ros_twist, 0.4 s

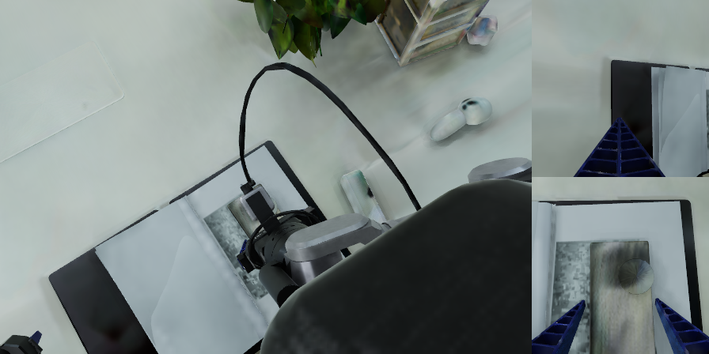R 281 -58 20, 50 1 -86, 3 -100 0, 89. L 320 346 111, 43 -29 -86, 3 -94 34, 0. Camera 151 29 896, 24 -15 -96, -54 -84 0

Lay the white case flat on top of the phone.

right_twist: {linear: {x: -0.002, y: 0.000, z: 0.018}, angular: {x: 0.00, y: 0.11, z: -0.01}}
right_gripper: {position: 0.092}
left_twist: {linear: {x: 0.000, y: 0.000, z: 0.000}, angular: {x: 0.00, y: 0.00, z: 0.00}}
left_gripper: {position: 0.000}
